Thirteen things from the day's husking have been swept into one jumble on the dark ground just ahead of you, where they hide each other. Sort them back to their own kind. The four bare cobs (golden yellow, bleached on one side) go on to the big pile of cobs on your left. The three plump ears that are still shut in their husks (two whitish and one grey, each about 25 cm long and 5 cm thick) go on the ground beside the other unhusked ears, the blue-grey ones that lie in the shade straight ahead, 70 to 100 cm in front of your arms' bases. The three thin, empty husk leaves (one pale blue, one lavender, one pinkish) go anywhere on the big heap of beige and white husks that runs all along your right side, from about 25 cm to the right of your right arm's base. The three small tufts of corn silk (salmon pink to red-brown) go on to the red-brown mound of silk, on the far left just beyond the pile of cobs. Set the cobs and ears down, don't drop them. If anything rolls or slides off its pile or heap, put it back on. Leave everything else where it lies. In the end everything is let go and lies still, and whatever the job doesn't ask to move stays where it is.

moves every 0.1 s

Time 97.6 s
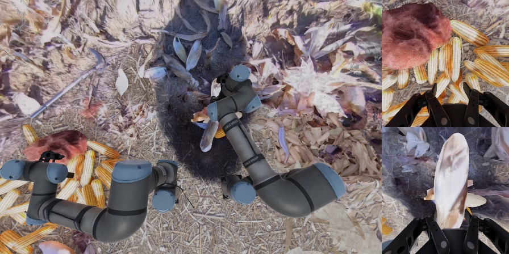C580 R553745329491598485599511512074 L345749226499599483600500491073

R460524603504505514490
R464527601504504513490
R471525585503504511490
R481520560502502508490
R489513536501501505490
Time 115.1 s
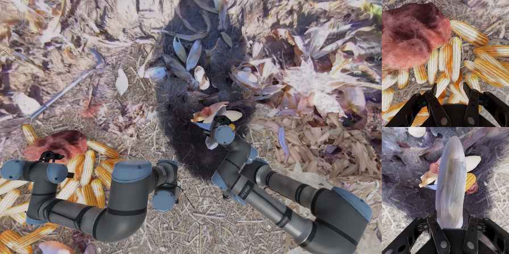C580 R546748283504599510596500471070 L345749226499599483600500491073

hold
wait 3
R499500502
R497496509499498500490
R495492519498496499490
R492486531496493499490
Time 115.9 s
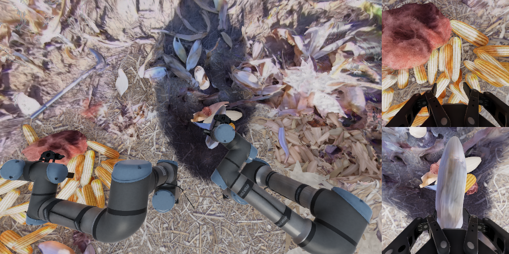C580 R545747284504599510596499472070 L345749226499599483600500491073

R491483545495490499490
R491481560493487498490
R493482574492485499490
R498485588491483499490
R504491599491482500490
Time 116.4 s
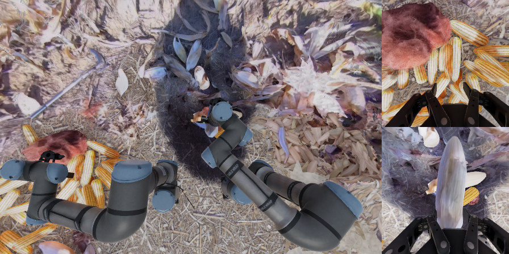C580 R543742303504600503599496486070 L345749226499599483600500491073

R513499608491481501490
R522507614491481503490
R532515615491481504490
R540522613492482505490
R547528606493483505490
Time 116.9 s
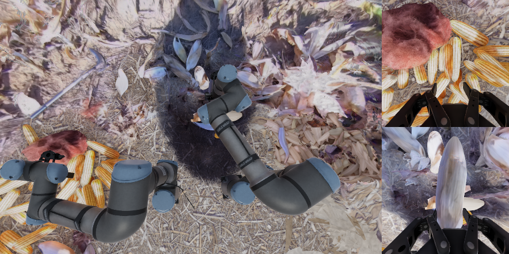C580 R549743336502600494600499505070 L345749226499599483600500491073

R550531596494484505490
R550532582495486505490
R545529566496489505490
R535523547497492504490
R523516530498495503490
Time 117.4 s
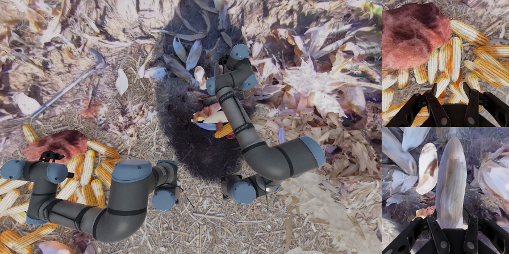C580 R563752359498599490598504519070 L345749226499599483600500491073

R514510517499497501490
R507506509
R503503504
R501502502
hold
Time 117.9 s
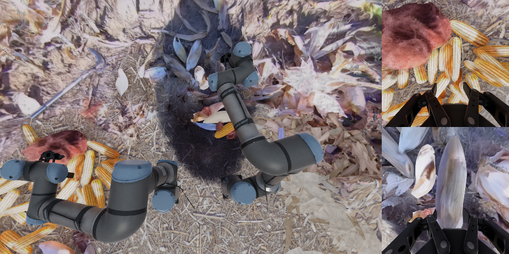C580 R565753362497599489598505521070 L345749226499599483600500491073

hold
R500506503
R500511506
R500515509
R500518512
R499519513
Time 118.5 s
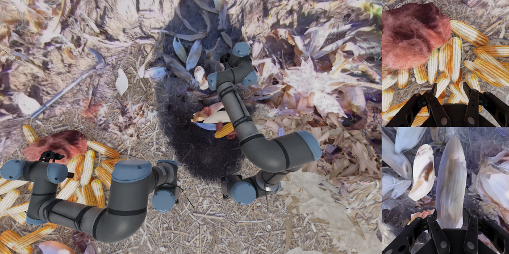C580 R565757364498599489598505521070 L345749226499599483600500491073

R499518512
R499518512
R499519512
R499519513
R499520513
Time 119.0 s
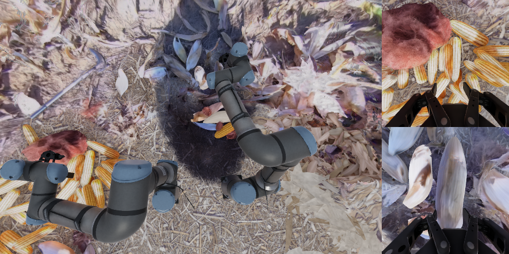C580 R565763368498599489598505521070 L345749226499599483600500491073

R499520513
R499518512
R500518512
R500519513
R500519513
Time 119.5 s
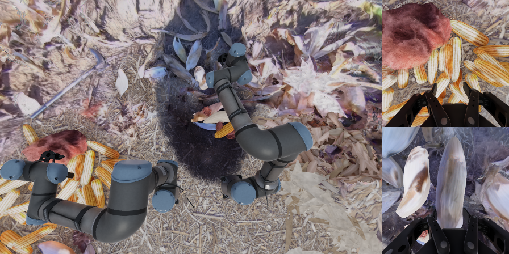C580 R565768372498599489598505521070 L345749226499599483600500491073

R499520513
R499520513
R499519512
R499516510
R499513507
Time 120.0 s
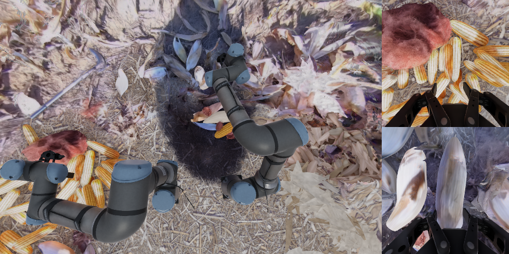C580 R565774375498599489598505521070 L345749226499599483600500491073

R499511505
R499509503
R499509502
R498508502
R498509502
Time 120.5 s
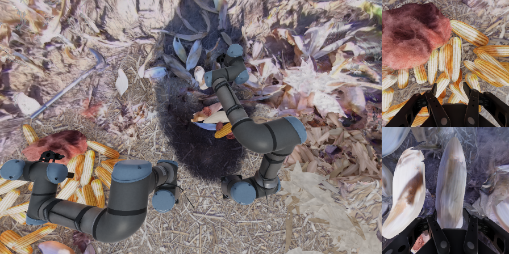C580 R565777376498599489598505521070 L345749226499599483600500491073

R498509501
R498509501
R498509501
R498510501
R498510501
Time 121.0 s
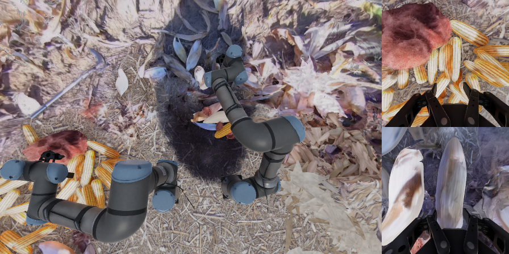C580 R564780377498599489598505521070 L345749226499599483600500491073

R498510501
R498509501
R498507500500500500517
R499505500500500500517
R499503499500500500517
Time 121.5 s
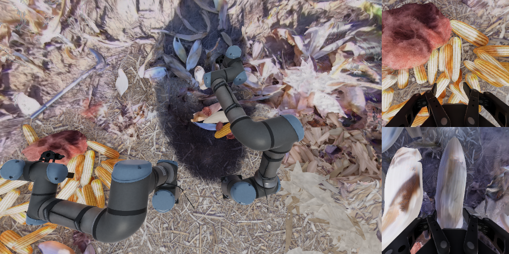C580 R564782378498599489598505521071 L345749226499599483600500491073

R499502499500500500517
R499501499500500501515
R499501499
R499501499
hold
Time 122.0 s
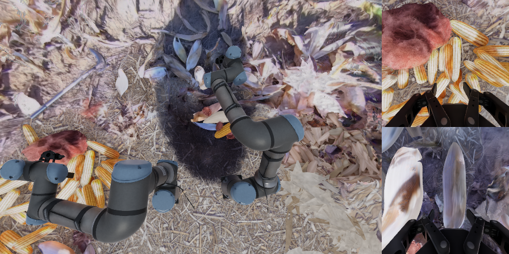C580 R564782377497599489598505521087 L345749226499599483600500491073

hold
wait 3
R500493501
R500488501
R501482502
R501476503
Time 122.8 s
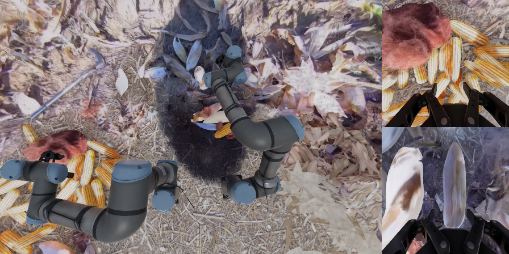C580 R564781377497599489598506521087 L345749226499599483600500491073

R501474504
R501474504
R500474501
R500474498
R499474496
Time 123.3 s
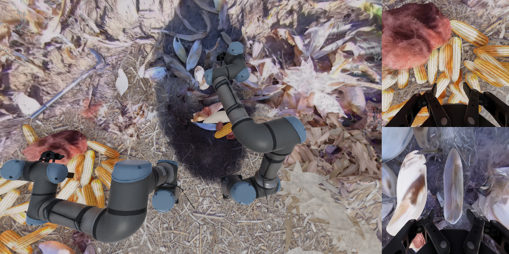C580 R564774378497599489598506521087 L345749226499599483600500491073

R499473494
R498473493
R498473493
R498474492
R498479494
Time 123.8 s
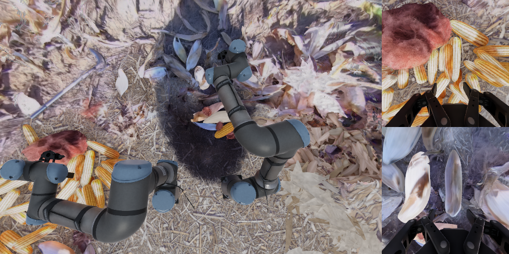C580 R564767375497599489598506521087 L345749226499599483600500491073

R498479494
R498479494
R498477493
R498475492
R497474492
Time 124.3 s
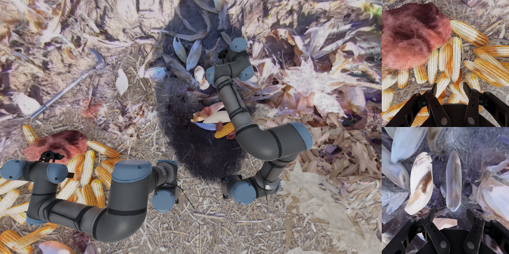C580 R564761373497599489598506521087 L345749226499599483600500491073

R497474492
R497474492
R498479494
R498484496
R499489498
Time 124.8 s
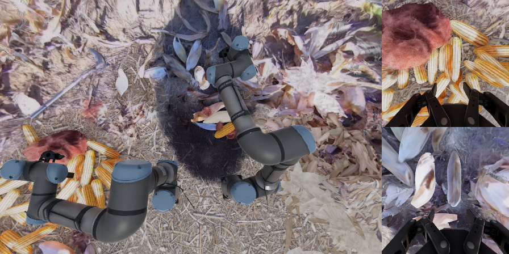C580 R563755371497599489598506521087 L345749226499599483600500491073

R499493499
R499495500
R499497500
R499498500
hold
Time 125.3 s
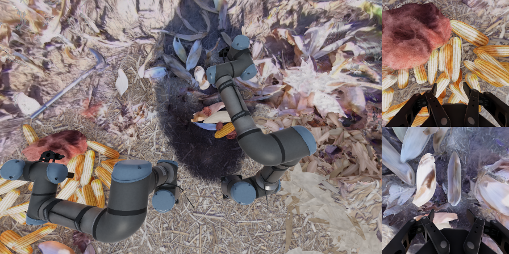C580 R563754371497599489598506521087 L345749226499599483600500491073

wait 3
R513496495499501500500
R547482478499504500500
R593463450499507501500
R588466451499507501500
R621454419499510503500
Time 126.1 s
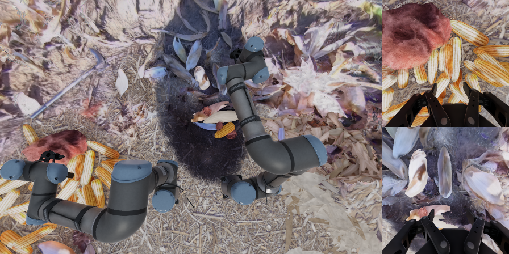C580 R579747363496599489598506516087 L345749226499599483600500491073

R593465433499508502500
R618457397499511504500
R590468417499509503500
R606463380499512504500
R578473405499509503500
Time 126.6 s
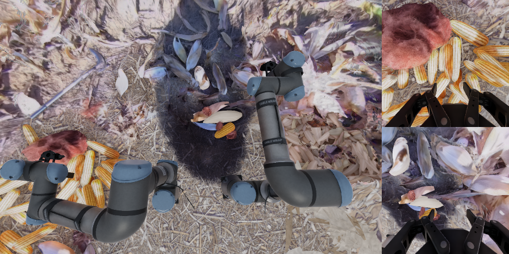C580 R611735337491599489599509506087 L345749226499599483600500491073

R585473374500512503500
R561481402500509503500
R560484382500510503500
R551488380500510503500
R537492404500508503500
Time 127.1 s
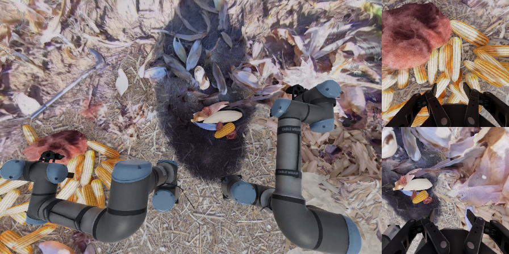C580 R631728304487599490599512496087 L345749226499599483600500491073

R527495421500507502500
R515498449500504502500
R508500469
R504501483
R502501491
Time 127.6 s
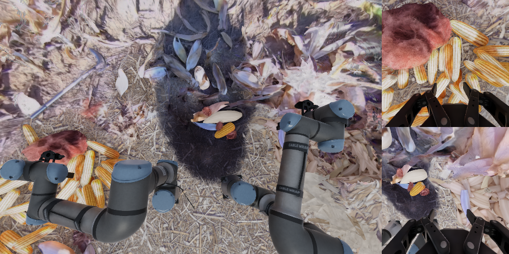C580 R636727289485598491599514491087 L345749226499599483600500491073

R501501496
R500501498
hold
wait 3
L502500505
L506500519501504501500
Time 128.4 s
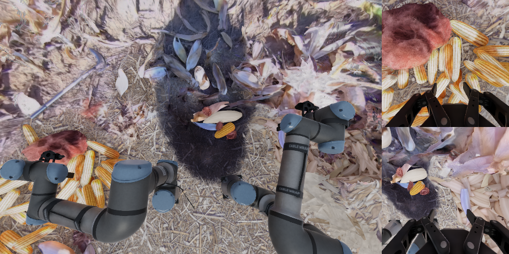C580 R636727287485598491599514491087 L345749227499599483600500491073

L513500540502510501500
L524499567504517501500
L537499593505525500500
L554498618507532500500
L547498597506527500500
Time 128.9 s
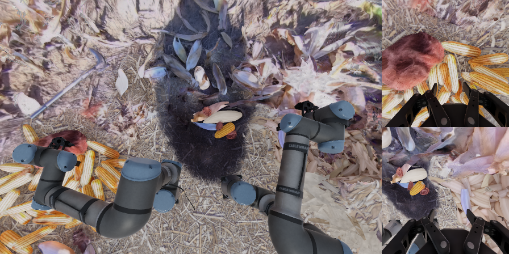C580 R636727288485598491599514491087 L353749248496599488596501473073

L564498611507532499500
L584497622508537499500
L572497599507530499500
L596496612508537499500
L574497581506528499500
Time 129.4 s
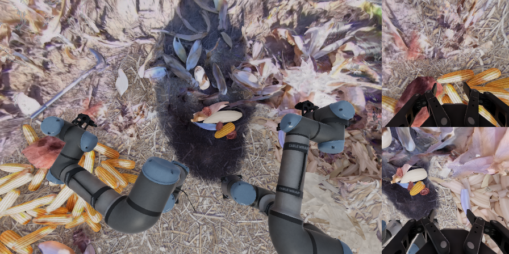C580 R636727288485598491599514491087 L374748281494600497582503442073

L602496595507535498500
L580497570506527498500
L613496584507535498500
L590497562506528498500
L625496572508536497500
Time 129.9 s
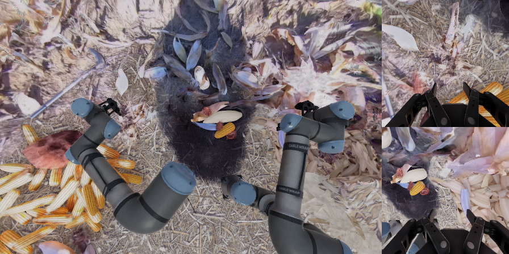C580 R636727288485598491599514491087 L402747305496600506559507419073

L599497553506528498500
L634495558508537497500
L605496542506529498500
L640494543507538496500
L609496530505529497500
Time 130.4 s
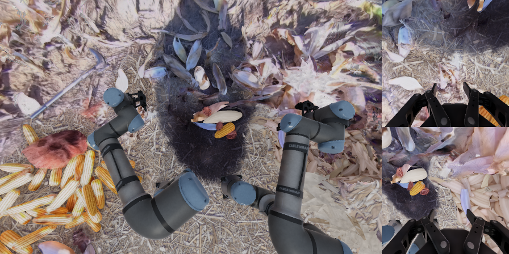C580 R636727288485598491599514491087 L437746321502599513529512405073

L642494526507537496500
L610495516505528497500
L641494509507536495500
L609495504505528496500
L636494494506535495500
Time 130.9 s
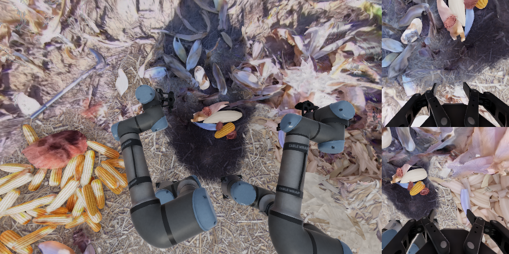C580 R636727288485598491599514491087 L475745327512598517496517402073

L604495492505527496500
L628494481506533495500
L642493468506538494500
L616494471505531495500
L624493459505534494500
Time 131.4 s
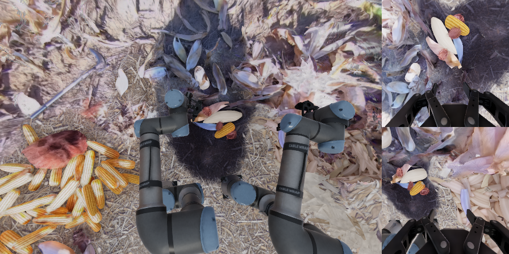C580 R636727288485598491599514491087 L512743322522596516465524409073

L621493450505534494500
L594494458504526495500
L592494453504526495500
L582495453504524496500
L572495455503522496500
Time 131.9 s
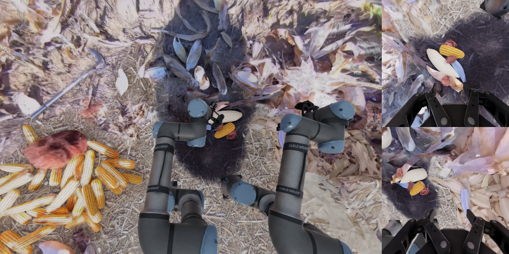C580 R636727288485598491599514491087 L542741308532594513442530424073

L557496463502518497500
L538497474502512498500
L522498484501507499500
L511499492501504499500
L505500496
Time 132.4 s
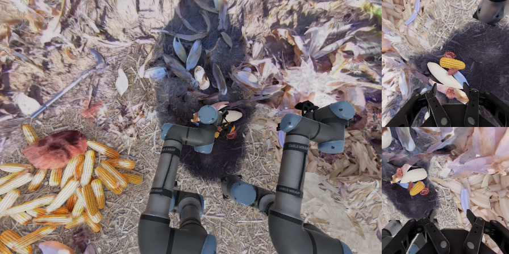C580 R636727288485598491599514491087 L554740301535593510433532433073

L503500498
hold
hold
hold
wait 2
L501516502
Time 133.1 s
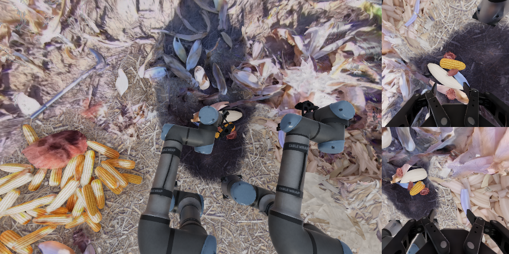C580 R636727288485598491599514491087 L554740301535593510433533433073

L503549504
L505581502
L505589499
L504572497
L502548497
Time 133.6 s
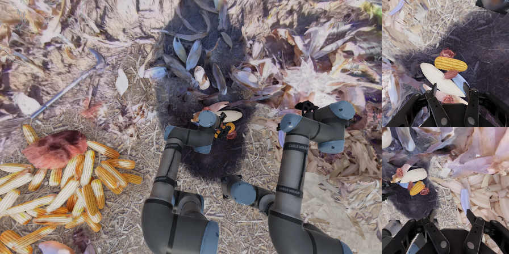C580 R636727288485598491599514491087 L556759301536593510433533434073

L501527497
L500514499
L500507499
L499503500
hold
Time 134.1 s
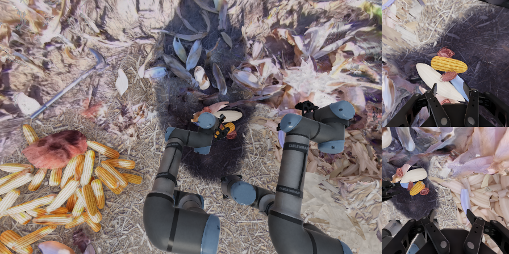C580 R636727288485598491599514491087 L556764301536593510433533433073

hold
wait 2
L503505501499499500508
L505510502499499500508
L508515502499499500508
L510518503500499500508
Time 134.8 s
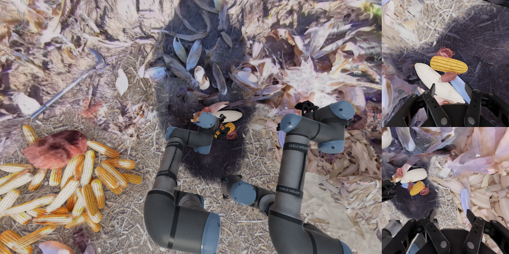C580 R636727288485598491599514491087 L557767301535593509434532432081

L509515502
L509517502
L508518502
L509520502
L509522502
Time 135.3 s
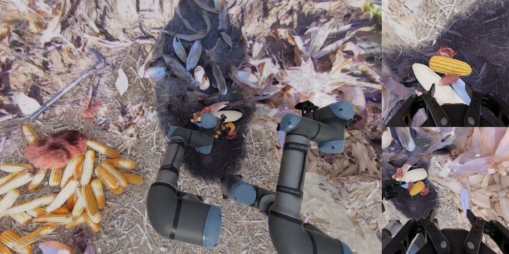C580 R636727288485598491599514491087 L559772302535593510434532432081

L509523502
L509523502
L508519501
L506515501
L505512500
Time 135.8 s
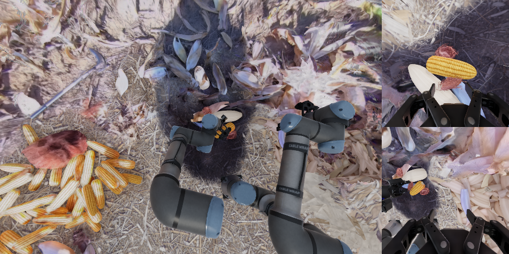C580 R636727288485598491599514491087 L561778302535593510434532432081

L504509500
L504508500
L504508501
L504508501
L503505500
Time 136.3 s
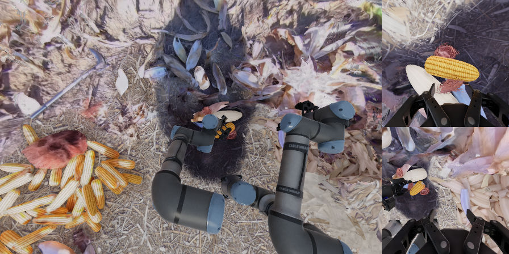C580 R636727288485598491599514491087 L562781302535593510434532432081

L501501500
L500498500500500500490
L499496499500500500490
L499495499500500500480
L499494500500500500480
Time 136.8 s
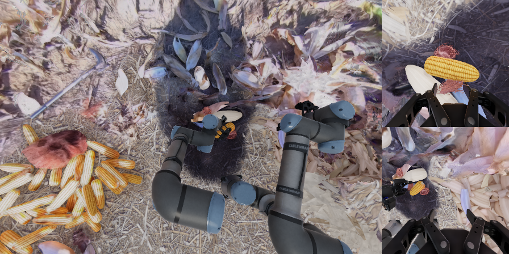C580 R636727288485598491599514491087 L562781302535593510434532432072

L499494500500500500479
L499495500500500500480
L499495501500500500479
L499496501501500500480
L500496501501500499460
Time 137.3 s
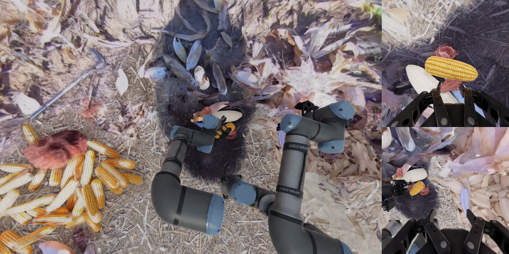C580 R636727288485598491599514491087 L562780302535593509434531432048

L500497501501500499460
L500498501501500499460
L500499500500500500460
L500499500500500500460
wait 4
L498495501
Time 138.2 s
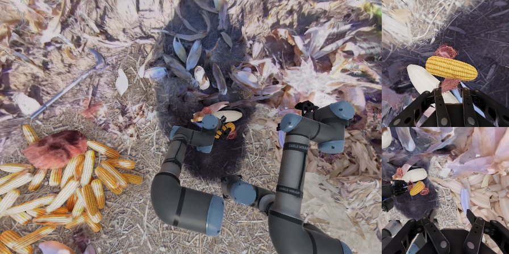C580 R636727288485598491599514491087 L562779302535593510434532432044

L496489501
L494484501
L492480501
L492478501
L491477501
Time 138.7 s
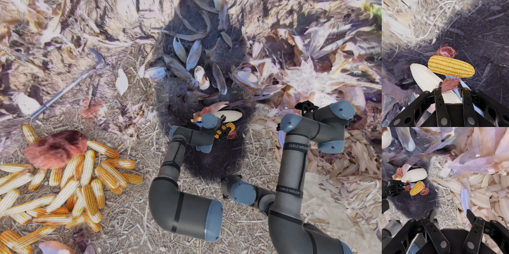C580 R636727288485598491599514491087 L560774302535593510434532432044

L491477501
L493476500
L496476500
L498476500
L499475500
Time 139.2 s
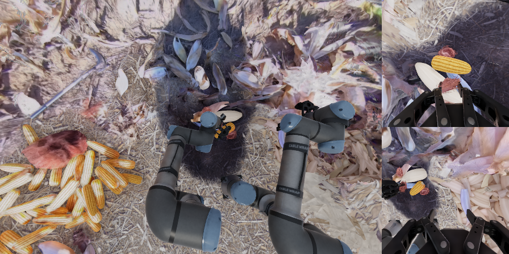C580 R636727288485598491599514491087 L558767302535593510434532432044

L500475500
L500476500
L500476500
L500476500
L500476500
